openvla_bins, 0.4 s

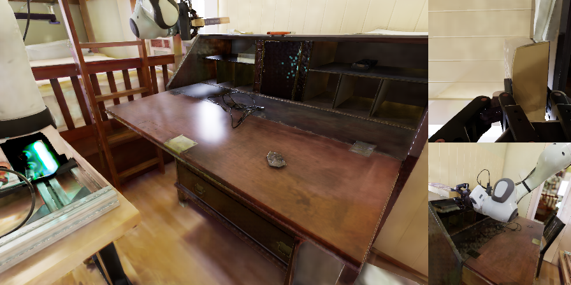R -65 -577 1000, 71 -41 58, 6 85 52, 32. Camera 274, -2 -88 -48

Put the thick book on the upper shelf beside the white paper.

126 129 126 128 128 129 0
